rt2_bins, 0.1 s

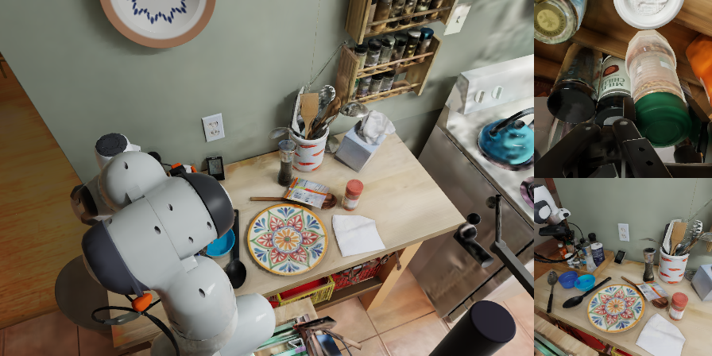R 524 172 169, 28 12 -95, -40 92 0, 41. Camera -236 -39 1126, 59 -18 -79, -29 -96 0

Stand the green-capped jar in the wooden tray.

0 128 128 127 128 128 128 177
